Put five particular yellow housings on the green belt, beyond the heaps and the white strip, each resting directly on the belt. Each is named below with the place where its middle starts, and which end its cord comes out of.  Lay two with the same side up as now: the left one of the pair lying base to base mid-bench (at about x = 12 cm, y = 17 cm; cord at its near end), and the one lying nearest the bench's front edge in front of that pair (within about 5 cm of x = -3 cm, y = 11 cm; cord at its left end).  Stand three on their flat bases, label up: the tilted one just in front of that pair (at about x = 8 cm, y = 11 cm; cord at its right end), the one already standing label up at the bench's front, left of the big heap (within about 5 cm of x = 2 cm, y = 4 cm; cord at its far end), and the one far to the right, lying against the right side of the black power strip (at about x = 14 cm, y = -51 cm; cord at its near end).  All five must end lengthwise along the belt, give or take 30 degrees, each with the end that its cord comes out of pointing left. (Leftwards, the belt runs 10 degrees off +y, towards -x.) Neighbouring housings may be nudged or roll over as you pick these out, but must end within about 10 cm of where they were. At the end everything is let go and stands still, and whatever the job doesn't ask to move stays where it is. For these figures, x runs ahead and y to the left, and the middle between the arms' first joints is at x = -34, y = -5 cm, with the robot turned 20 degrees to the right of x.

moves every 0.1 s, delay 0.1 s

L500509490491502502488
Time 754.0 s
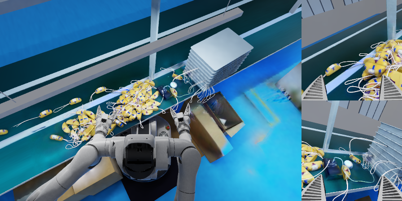C562 R554786391504534594595468508119e525749229 L422792388502542591595527486119e368722251

L500518480481505503488
L502527468473508504477
L501529465470509505484e495523517
L500529463468512505474e476509550
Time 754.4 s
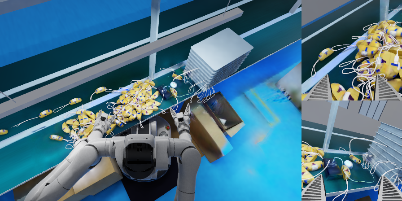C562 R554786391504534594595468508119e525749229 L422800379505566575593524473092e367719252

L498529461464516505483e463477581
L498530458462518504479e464457592
L498528457462519503488e472450597
L499520466469517502487e484459582
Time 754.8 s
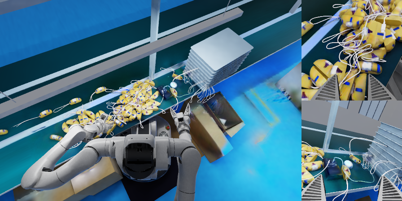C562 R554786391504534594595468508119e525749229 L421811366512589545588512454059e360717269

L500514478479512501495e495476556
L500508489490505501500
L500502497498502501500
hold
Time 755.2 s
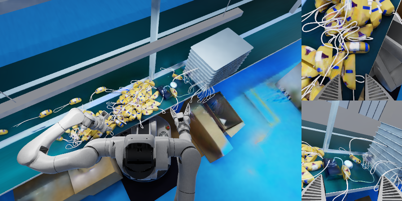C562 R554786391504534594595468508119e525749229 L421816358515597520581500441050e356707290

hold
hold
hold
L500506500
L501512500
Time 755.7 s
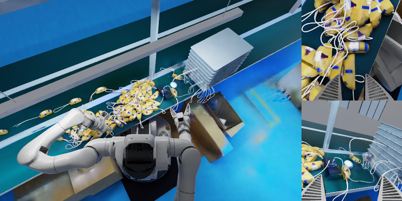C562 R554786391504534594595468508119e525749229 L421816358514597520580500440050e356707290

L503515502500499499500
L504516503
L503515503
L503513503
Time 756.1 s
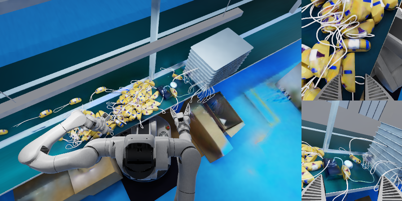C562 R554786391504534594595468508119e525749229 L421823358515597520581500441050e356708291

L503510502
L504509502
L505508501
L504508502
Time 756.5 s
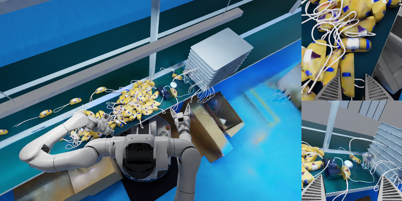C562 R554786391504534594595468508119e525749229 L423827358515597520581500441050e357709294

L500500500
L500500500
L499497501
L499495502
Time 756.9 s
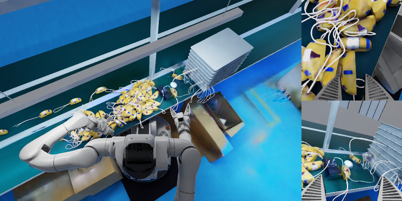C562 R554786391504534594595468508119e525749229 L422827358515597520581500441050e357709294

L500498500
hold
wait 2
L500501498500499500500
L499503496500498500500
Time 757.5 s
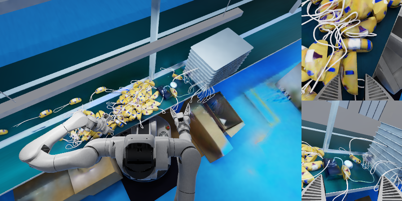C562 R554786391504534594595468508119e525749229 L422826358515597520581500441050e357709293

L499504496
L500503497
L503501497
L506501496
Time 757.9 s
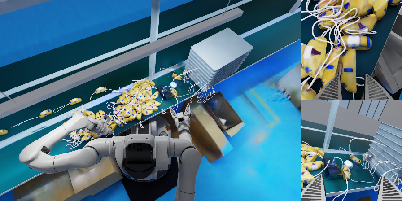C562 R554786391504534594595468508119e525749229 L422827357514597520582500442050e356710292

L508500495
L508500495
L505500496e500505500
L503501498e500506499
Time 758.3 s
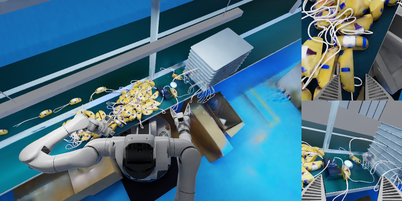C562 R554786391504534594595468508119e525749229 L424827355514597521582501442050e356710292

L502500499
L502500498
L501500498
L501500498
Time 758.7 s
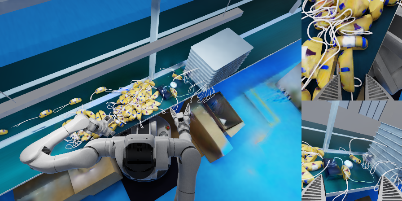C562 R554786391504534594595468508119e525749229 L424827355514597521582500442050e356711292

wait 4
L500497500500497500500
L500493502500494500500
L495495507501495500500
L491499508
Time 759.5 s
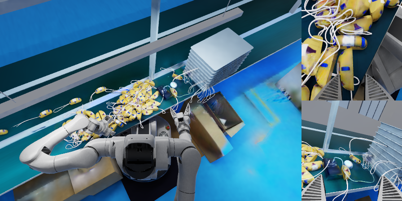C562 R554786391504534594595468508119e525749229 L425826355514597520584499446050e356711292

L491502507
L492504507
L495506505
L497508504
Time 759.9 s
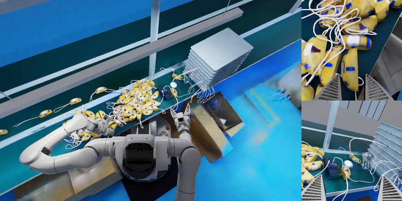C562 R554786391504534594595468508119e525749229 L422827356514597520585499447050e356711291

L499508505
L500507506
L500505507
L500504506
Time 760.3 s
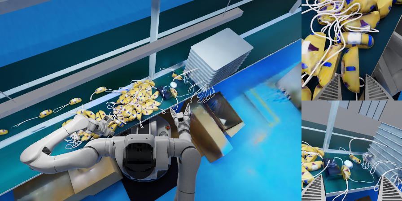C562 R554786391504534594595468508119e525749229 L422830356514597520585499447050e356712292

L500502506501500501494
L499500505501500501494
L499500504501500500488e500503499
L499500504501500500488
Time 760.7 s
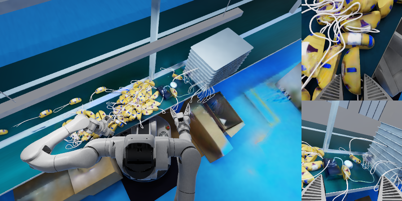C562 R554786391504534594595468508119e525749229 L423831356513597520585499447042e357711294

L498499505501500500488
L498499504501500500488
L498499503501500501488
L499500501500500500494
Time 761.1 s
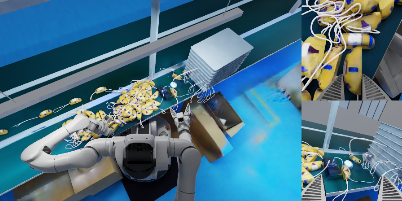C562 R554786391504534594595468508119e525749229 L422831357513597521585500447037e356712293

L501500500500500500494
L500500500500500500494
L500500501500500500504
hold
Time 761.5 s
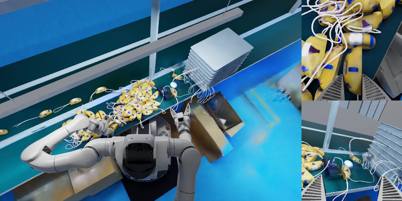C562 R554786391504534594595468508119e525749229 L422831357513597521585500447037e356712293

hold
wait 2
L501500500500500500514
L501500499500500500512
L500500500500499500508
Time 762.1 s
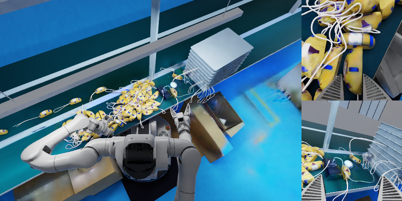C562 R554786391504534594595468508119e525749229 L422831357513597521584500446043e357712294

hold
hold
hold
L501501502500501500500
L503502503500502500500
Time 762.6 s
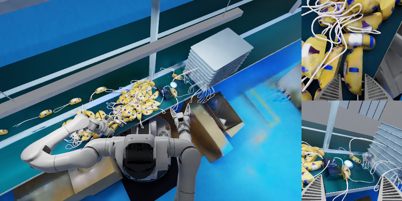C562 R554786391504534594595468508119e525749229 L422831357513597521585500447047e357712294

L504502506501503500500
L504501508
L502500506500501500494
L500500503500501500494
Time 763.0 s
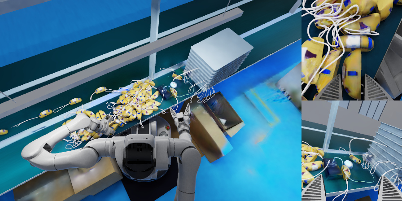C562 R554786391504534594595468508119e525749229 L424832359514597520583500445045e357711297

L501500501500501500488
L500500501500500500488
L500499500500500500488
L499499500500500500488
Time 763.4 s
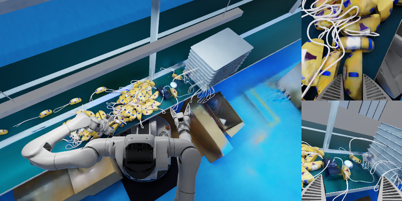C562 R554786391504534594595468508119e525749229 L424832359514597520583500444040e357711298

L499500500500500500504
L500500500
hold
hold
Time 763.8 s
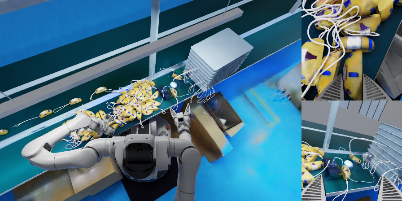C562 R554786391504534594595468508119e525749229 L424832359514597520583500444040e357711297

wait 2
L499488499
L499477499
L498467497
L497462496
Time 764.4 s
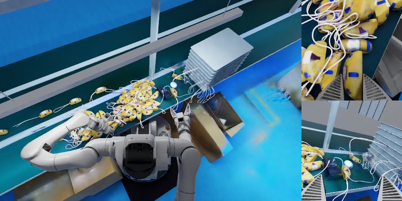C562 R554786391504534594595468508119e525749229 L424825359514597520583499444040e357710295

L495464503501501501500
L493467510
L488475527501503502500
L485483541502505502500
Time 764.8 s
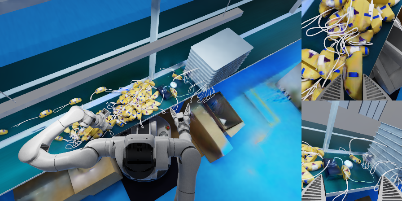C562 R554786391504534594595468508119e525749229 L422811362514597521582500443040e357707294

L482488559504507503500
L480492567504508503500
L479492572504508504500
L476483591507508504500e501509544
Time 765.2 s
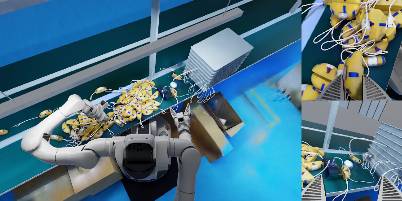C562 R554786391504534594595468508119e525749229 L416811378514597520577502436040e358704304

L474479611509510505500e502504561
L471477627509512506500e505502577
L474476644510514507500e510507590
L479475658511516508500e517507602
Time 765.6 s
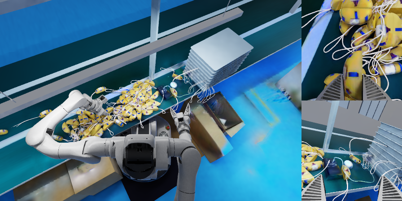C562 R554786391504534594595468508119e525749229 L412814391513597522574505433039e359709313

L489476669511519509500e527504614
L498476676511522511500e538498623
L504476679512524514500e551492627
L507476677512526517500e563485626
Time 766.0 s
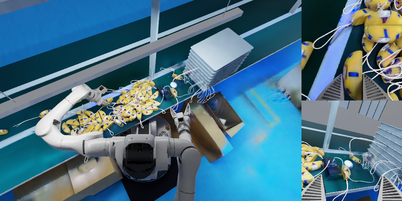C562 R554786391504534594595468508119e525749229 L409818418517595526571506430039e362716329

L505481661511525518500e569482614
L504486638510522517500e572482595
L504497599507515512500e561491565
L506512561504508505500e546503539
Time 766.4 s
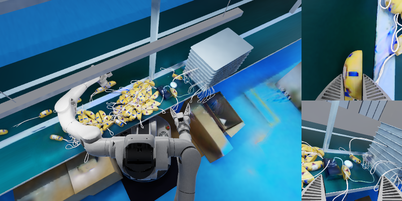C562 R554786391504534594595468508119e525749229 L409820463509594532553522418039e379716358

L506525526501503501500
L504528509
L501523503
L501515501
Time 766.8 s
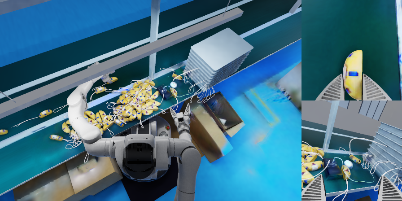C562 R554786391504534594595468508119e525749229 L410827475508594533549525416039e391718368

L501507501
L501504500
L500503500
L500503500
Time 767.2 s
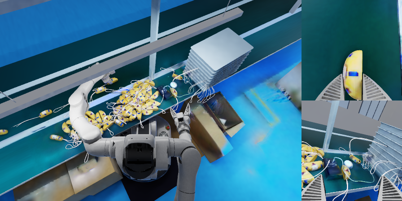C562 R554786391504534594595468508119e525749229 L411830475508594533549525416039e392719369

L500502501
L500502501
hold
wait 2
L500500500501500500515
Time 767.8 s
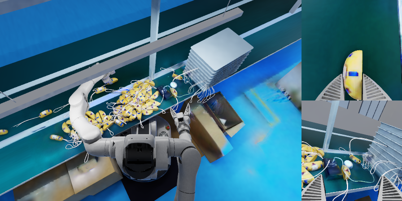C562 R554786391504534594595468508119e525749229 L411830475508594533548526416039e392720369

L500500500501500500515
L499500499500500500511
hold
hold
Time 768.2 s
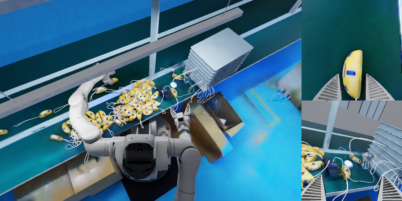C562 R554786391504534594595468508119e525749229 L410830475508594534548526416053e392720368

hold
hold
L500489497
L499478495
L500470489499502501500
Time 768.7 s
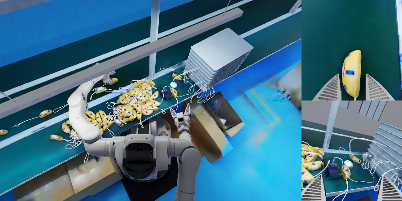C562 R554786391504534594595468508119e525749229 L411828474508594534548526416053e390719367

L502469482498503502500
L505472469497508505500
L508477459495512507500
L513482447493515508500
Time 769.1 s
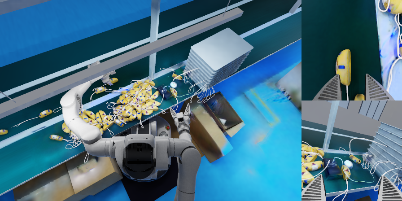C562 R554786391504534594595468508119e525749229 L413818463507596528539524411053e384713363

L517484441493517508500
L519486438492519508496
L518487438491519507500
L519488440492519505500
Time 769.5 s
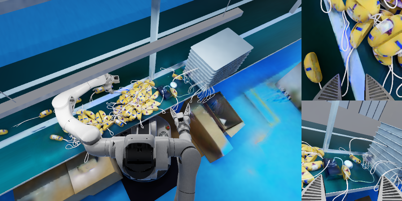C562 R554786391504534594595468508119e525749229 L420814437501599515513515402050e378706358

L520490440493519504500
L520496440493520501500e489483485
L520500440494520498500e487485482
L521499445496519495500
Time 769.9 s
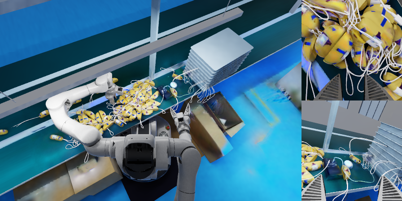C562 R554786391504534594595468508119e525749229 L427812411499600502485502401049e373702353

L521504442496519493500
L521508439496519492495
L521510436495519492495
L518509442496517493500
